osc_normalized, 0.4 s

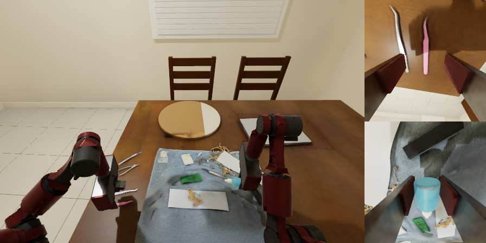R 477 -230 61, 0 0 -100, -98 19 0, 34. L 426 253 49, 0 1 -100, -99 -17 0, 58. Base. Camera 91 0 662, 79 0 -61, -1 -100 -1

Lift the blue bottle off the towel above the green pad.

[0.005, 0.006, 0.024, 0.001, -0.004, 0.000, 1.00, 0.016, -0.024, 0.013, -0.033, -0.006, 0.007, -0.26, 0.000, 0.000, 0.000]
